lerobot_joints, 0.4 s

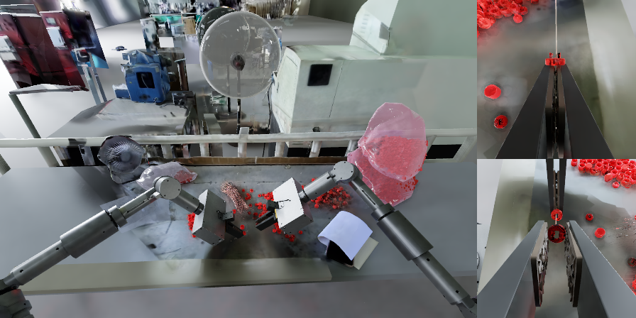R joints 130 -90 -94 -73 67 85 -62, 548 -71 112, -1 70 -71, 100 0 -1, 11. L joints 48 101 -65 -74 -59 65 47, 548 0 65, 0 -71 -71, -100 0 0, 0. Torso joints 199. Base. Camera 80 3 694, 82 0 -58, 0 -100 0
{"right_j1.pos": 130.1, "right_j2.pos": -90.2, "right_j3.pos": -93.8, "right_j4.pos": -73.1, "right_j5.pos": 66.8, "right_j6.pos": 84.6, "right_j7.pos": -62.2, "right_grip.pos": 14, "left_j1.pos": 48.1, "left_j2.pos": 101.1, "left_j3.pos": -64.5, "left_j4.pos": -73.8, "left_j5.pos": -59.0, "left_j6.pos": 64.9, "left_j7.pos": 46.5, "left_grip.pos": 0, "t1.pos": 199.0, "forward.pos": 0.0, "left.pos": 0.0, "turn_left.pos": 0.0}

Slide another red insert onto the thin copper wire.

{"right_j1.pos": 130.3, "right_j2.pos": -90.7, "right_j3.pos": -94.1, "right_j4.pos": -72.6, "right_j5.pos": 66.4, "right_j6.pos": 84.1, "right_j7.pos": -62.2, "right_grip.pos": 8, "left_j1.pos": 48.1, "left_j2.pos": 101.1, "left_j3.pos": -64.5, "left_j4.pos": -73.8, "left_j5.pos": -59.0, "left_j6.pos": 64.9, "left_j7.pos": 46.5, "left_grip.pos": 0, "t1.pos": 199.0, "forward.pos": 0.0, "left.pos": 0.0, "turn_left.pos": 0.0}
